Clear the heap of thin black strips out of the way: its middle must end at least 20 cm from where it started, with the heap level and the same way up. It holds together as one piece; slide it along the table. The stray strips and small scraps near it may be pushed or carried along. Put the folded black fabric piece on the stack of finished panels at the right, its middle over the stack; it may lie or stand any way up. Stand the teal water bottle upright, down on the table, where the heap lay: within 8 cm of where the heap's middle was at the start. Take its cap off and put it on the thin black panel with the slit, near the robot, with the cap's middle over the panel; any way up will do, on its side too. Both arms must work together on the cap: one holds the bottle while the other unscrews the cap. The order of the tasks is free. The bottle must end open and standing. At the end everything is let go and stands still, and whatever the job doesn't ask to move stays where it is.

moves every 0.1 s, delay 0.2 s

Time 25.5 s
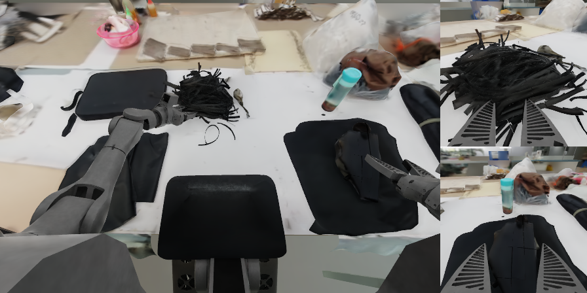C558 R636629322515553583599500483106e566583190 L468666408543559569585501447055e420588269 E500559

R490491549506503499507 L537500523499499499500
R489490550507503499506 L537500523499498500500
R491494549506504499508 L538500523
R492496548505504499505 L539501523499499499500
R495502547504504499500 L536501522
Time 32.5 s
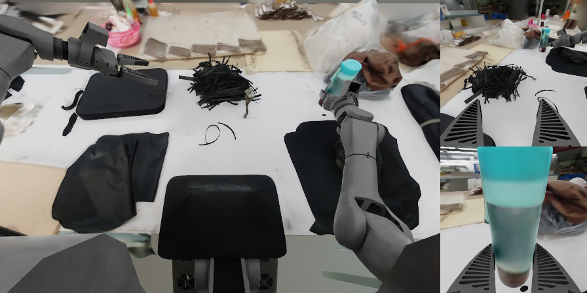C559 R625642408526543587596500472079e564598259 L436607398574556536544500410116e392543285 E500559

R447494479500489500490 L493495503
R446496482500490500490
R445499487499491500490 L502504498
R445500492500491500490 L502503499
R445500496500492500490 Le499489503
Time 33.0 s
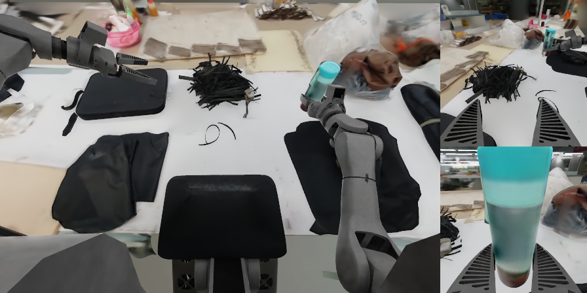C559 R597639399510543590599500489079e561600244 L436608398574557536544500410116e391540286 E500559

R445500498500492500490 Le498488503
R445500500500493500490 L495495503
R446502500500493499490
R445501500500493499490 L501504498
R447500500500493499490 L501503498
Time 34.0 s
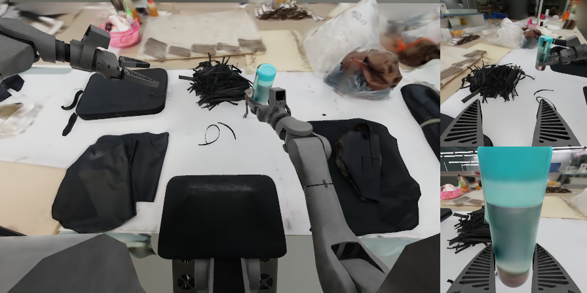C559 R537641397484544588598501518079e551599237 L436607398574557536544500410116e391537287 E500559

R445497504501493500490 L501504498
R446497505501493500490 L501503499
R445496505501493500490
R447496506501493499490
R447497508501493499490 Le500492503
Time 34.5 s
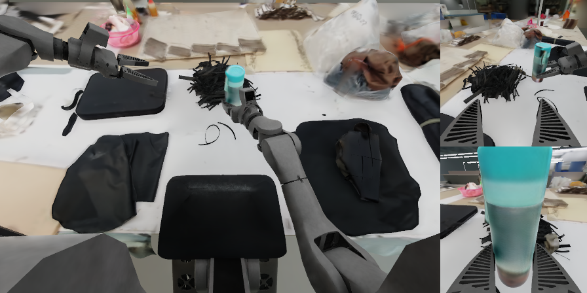C559 R508641397472544585595501531079e546598241 L436607398574557536544500410116e391535287 E500559

R450501512501492500490 L501501501e500492504
R452503515501492500490 L499496504
R455506518502491500490 L506505502
R455507520502491500490e498494536 L510509502
R458509522501491500490 L514512503
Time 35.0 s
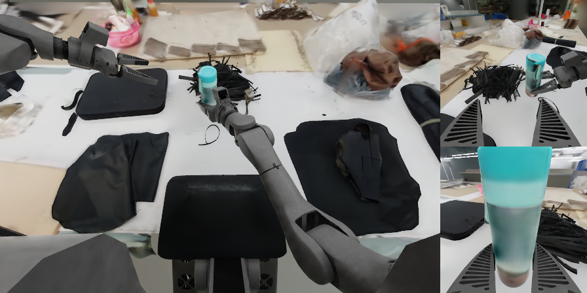C559 R482645401461544581590500544079e541595251 L436607399574557537544501410116e391534288 E500559

R463509524501491500490 L515514504
R465509522502492500490 L515515504
R465509520502493500490 L516514504
R473510516501495501490 L516514504500501499500
R480508513501497501490 L516514504
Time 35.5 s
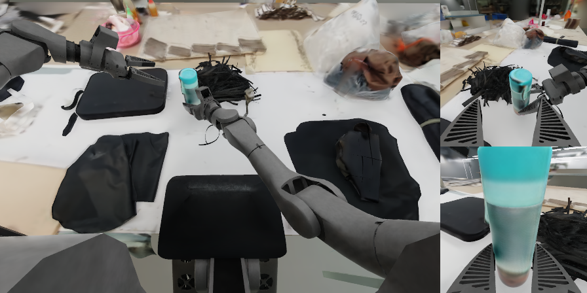C559 R463654408450544574583500556079e537590267 L442611402574556537544500410116e394536291 E500559

R488507508 L510511501e505498507
R493506506e498490516 L505507498e501495504
R497502505e501495510 L500498502
R505500506
R505500504 L501503499
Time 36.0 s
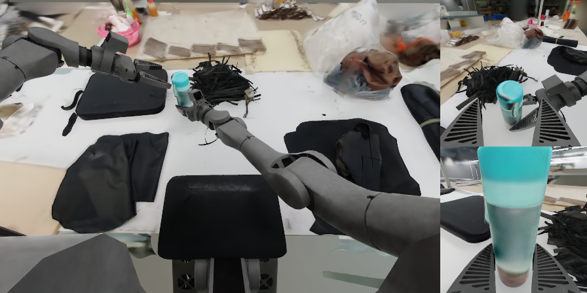C559 R456658411447543573581501559078e533584277 L446614403575555536543500410116e396537293 E500559

R504500502 L501503498
R503500502
R503500502
R502501501
hold
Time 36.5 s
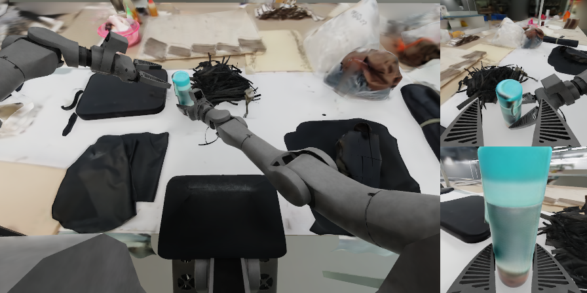C559 R457658411447543573581501558078e534583278 L446615403575556536544500410116e396537294 E500559

hold
L508507505
L517514510
L522517511500499501500
L522516511
L519517507
L518517507
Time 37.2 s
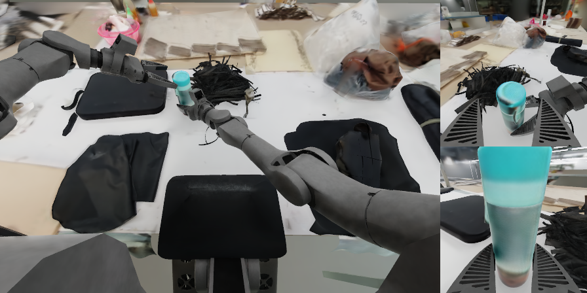C559 R458658412447543573581500558078e534583278 L453620408574556538545501411116e400539297 E500559

L517513508
L517512507
L511508504500501500460
L505504501500501500460
L502501500499500500460
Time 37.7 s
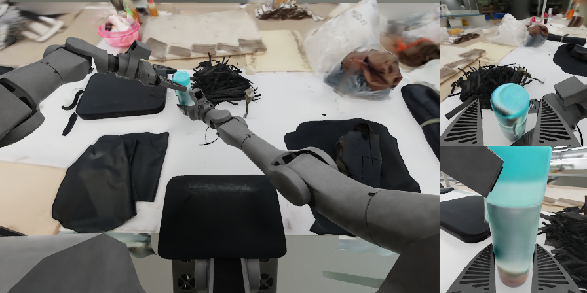C559 R458658412447543573581500558078e534583278 L459626411574556537545501411099e406542302 E500559

L501501499499500500460
L501502499500500500460
L501502499500500500460
hold
hold
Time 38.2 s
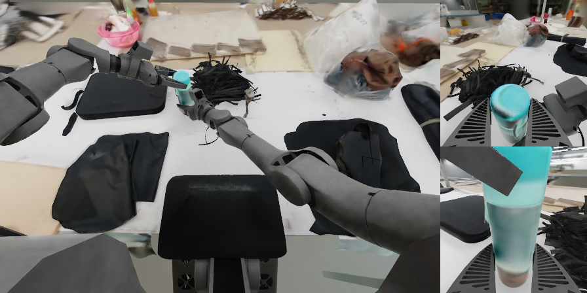C559 R458658412447543573581500558078e534583278 L460626411574556537545501411079e406542301 E500559

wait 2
L500501500499493500490
L500501500499486500490
R497500498 L497502497499480500490
R496500498 L496502497500478500490
R496501497 L496502496500476501490
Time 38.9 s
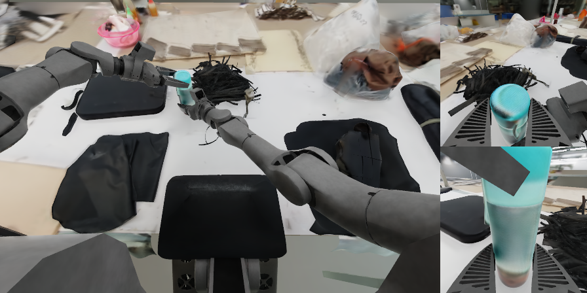C559 R459658412448543574582500557078e534583278 L460626412567556549559500420078e398543293 E500559

R496501497 L496502496499474501490
R496502497 L497503495499474501490
R497502497 L498503496500475501490
R498502497 L499502497500475501490
R499501498 L499501497500475500490e510530497
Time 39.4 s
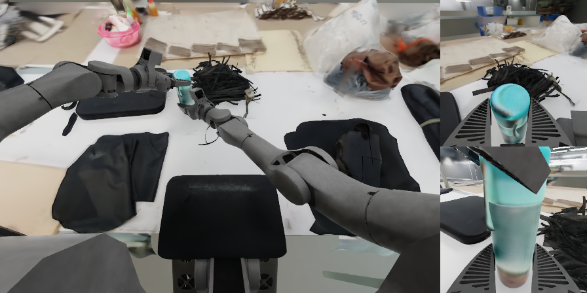C559 R458658412448543574582500558078e534583278 L459625413538556574589500455078e390547280 E500559

R500502498 L501501497499476500490e516535501
R501504498 L502504496499476500490
R501503499 L503501498500478500490
R502502500 L503499499500478500490
R502501501 L503497500500481499490
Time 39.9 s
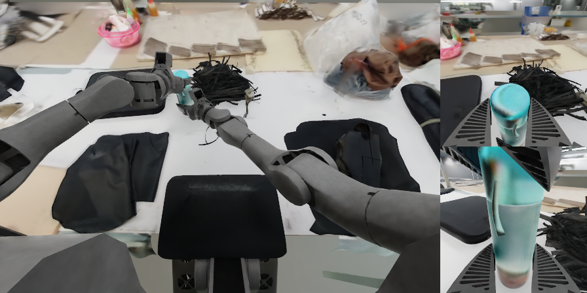C559 R457658412447543573581500559078e534583278 L457626412502556583600501497078e399561280 E500559

R502501501 L503496500500483499490
R502500501 L503495500500488499490e566571475
R501502499 L507516487496491498490e562558475
R501502499 L517525484494498497490
R501502499 L510512492497501499490
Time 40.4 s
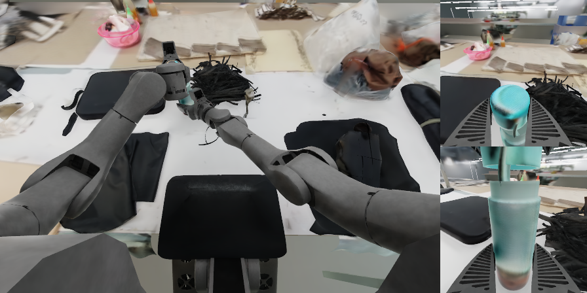C559 R457657412447543573581500558078e534583278 L455620414480553582597501524077e417580280 E500559

L503509495
L503508496
L503506497
L503506497
L502505498
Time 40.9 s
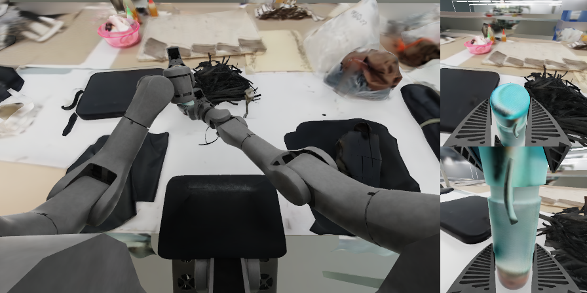C559 R457658412447543573581500558078e534583278 L457622413480555581597500524077e424585278 E500559

L502504498
L502503499
L501502499
hold
hold
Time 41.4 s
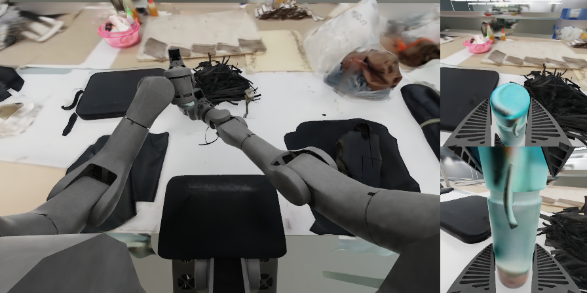C559 R457658412447543573581500558078e534583278 L457623412480555581597501523077e424585277 E500559

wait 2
L500490500
L500480500
L500473497e520511495
L499472493500502500490e519511493
L498479481500506499490
L493483472501508500490
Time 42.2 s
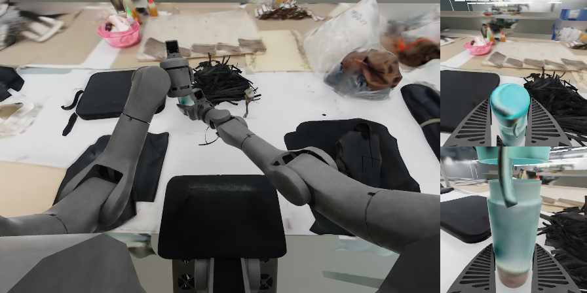C559 R457658412447543573581500558078e534583278 L457614411482556581598501521077e426588274 E500559

L488493460500511501490e480510459
Re506502502 L485500452500513501490e471507449
R500500500500500500514e508504501 L491509446500513501490
R503499501500500499514 L496513445499513502490
R506497498500500499540 L504517446499512502490
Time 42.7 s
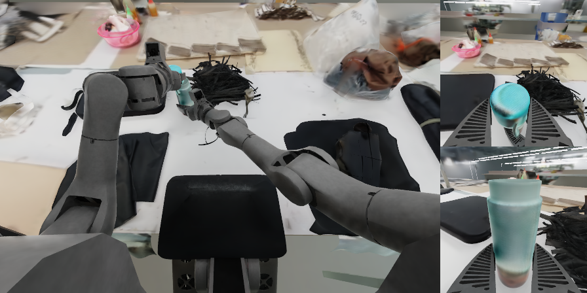C559 R457658411447543573581501558078e535584277 L455610391500555583600499501077e418590256 E500559

R504494494500500500531 L511518448500511501490e459475446
R507494487500500500516 L516520449500511501490e465472449
R510492483 L520522449500510501490
R514491479 L522522450500510501490
R515490477 L524522449500510501490
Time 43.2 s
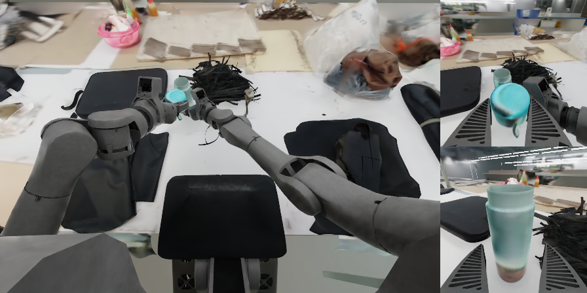C559 R461654408447543573581500558116e542590271 L463618366517555582598500480077e401580231 E500559

R518487478 L524522449500510501490
R520486479 L526522449499510500490
R522483480 L525521449499510500490
R523482480 L525520450500510500490
R524479481 L525522449500511500490
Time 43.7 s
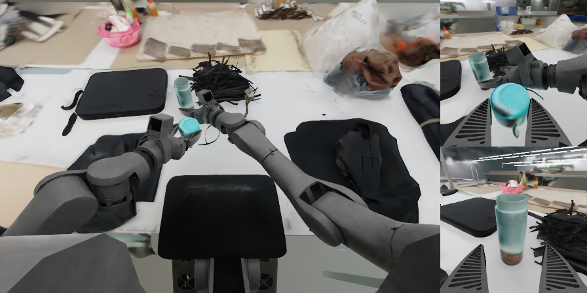C559 R470647397448543573581500558116e552597259 L476628341531556577593500463077e394567214 E500559

R524479480 L523524450500511500490
R524478480 L519528451500511500490e495480488
R524478480 L516531453500512500490e496484491
R523478480 L513534454500512500490
R523478480 L511534455500512500490
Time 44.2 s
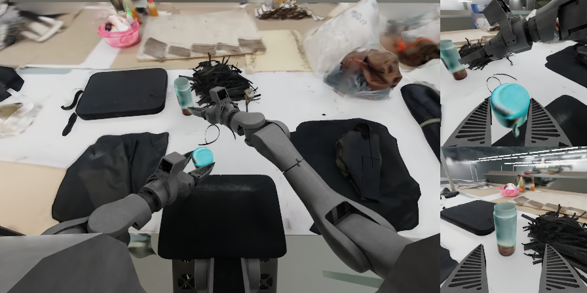C559 R483636389448543574582500558116e562600250 L487641317546555569584500445077e390557207 E500559

R513487487 L510534459500511501490
R503496494 L509532464501510501490
R498500498 L506527476501507500490
R498499499 L503523486502505500490
L502518496502502500490
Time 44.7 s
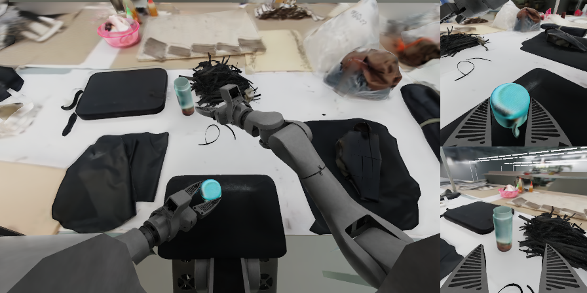C559 R489631384448544573581500558116e568600245 L493659296557557559573499431077e390556207 E500559

L501514501
L500505505
L500499505
L500497504
L500497504
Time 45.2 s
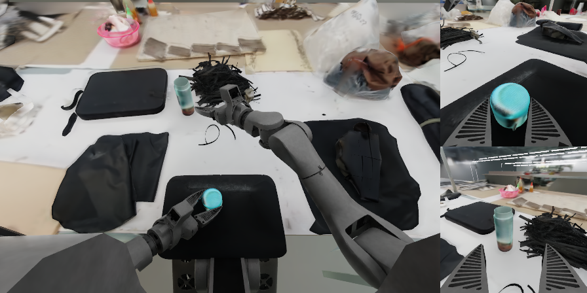C559 R489631384448544573581500558116e568600245 L494665294558556559572499430077e391560207 E500559

L500497504
L500498503
L500499502
hold
hold
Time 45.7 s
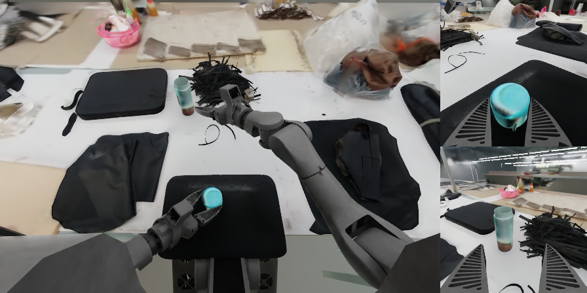C559 R489631384448544573581500558116e568600245 L494665294558556559571500430077e392560207 E500559

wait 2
L500500500500500500530
L500500500500500500530
L500500500500500500527
L500500500500500500505
hold
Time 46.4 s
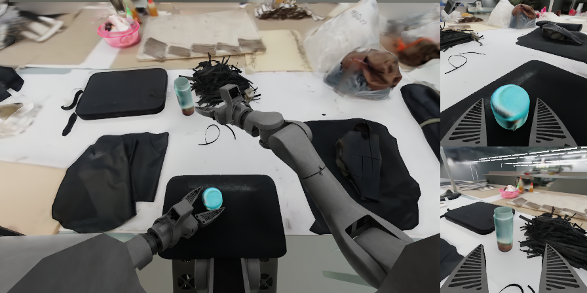C559 R489631384448544573581500558116e568600245 L494665294558556559571500430104e391559207 E500559

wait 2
L498484499
L496468498
L497464492499501500507
L498466488498501500507
L498466488498501500507
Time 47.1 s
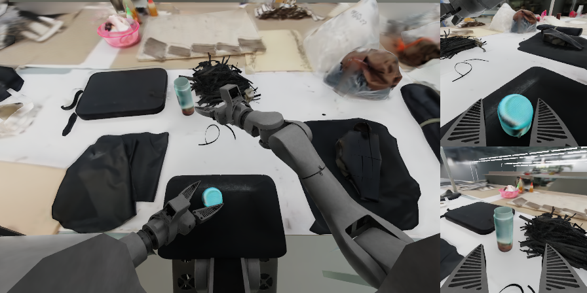C559 R489631384448544573581500558116e568600245 L492653297558554561572501430107e388552207 E500559

L499466487
L501482487497500500500
L502498488497500500500e500493494
L500503495
L500502498
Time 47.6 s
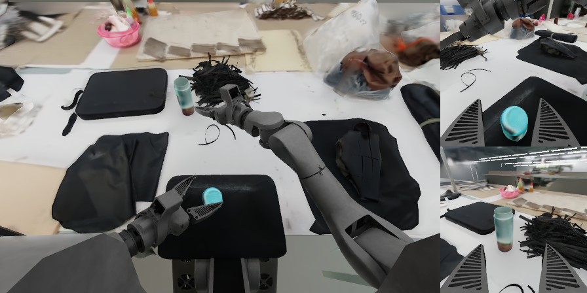C559 R488631384448544573581500558116e568600245 L491640294559555560571500430112e384540207 E500559

L500501498
L500501498
L500501498
hold
hold
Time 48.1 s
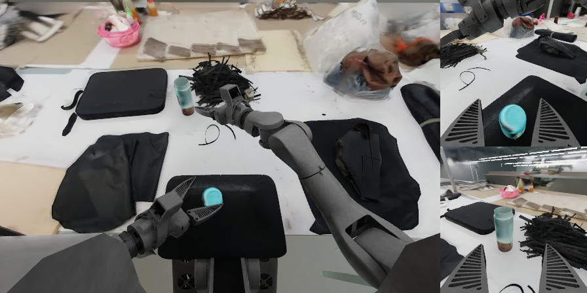C559 R488631384448544573581500558116e568600245 L491641293558555559571500430112e384540206 E500559

hold
hold
hold
hold
hold
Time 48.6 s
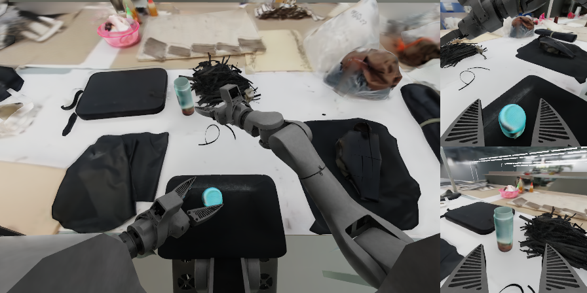C559 R488631384448544573581500558116e568600245 L491641293558555559571500430112e384540206 E500559

hold
hold
hold
hold
hold
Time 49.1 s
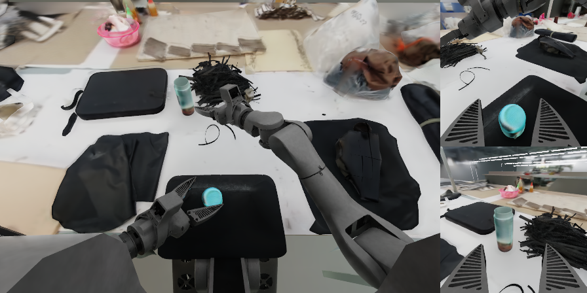C559 R488631384448544573581500558116e568600245 L491641293558555559571500430112e384540206 E500559

hold
hold
hold
hold
hold
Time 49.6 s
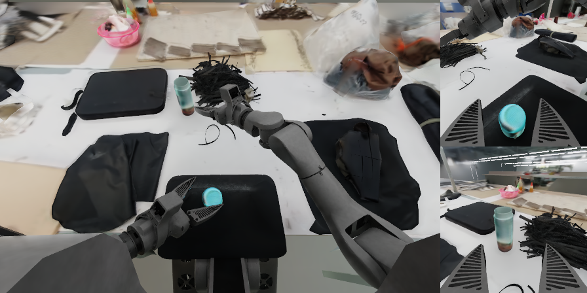C559 R488631384448544573581500558116e568600245 L491641293558555559571500430112e384540206 E500559

done
